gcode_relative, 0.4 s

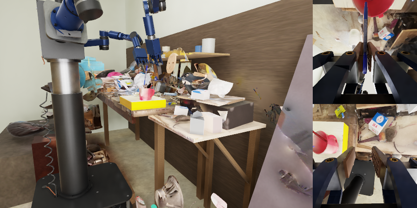R 414 -199 249, 30 20 -93, 7 -98 -19, 29. L 420 -7 253, -1 -64 -76, 100 -1 -1, 6. Camera -75 -1147 261, 44 88 -18, 89 -45 0

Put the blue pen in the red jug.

T1 G91 G1 X0.0 Y0.0 Z0.0 A0.0 B0.0 C0.0 S30.2
T2 G91 G1 X0.2 Y-0.1 Z-13.7 A0.0 B0.0 C0.0 S0.0
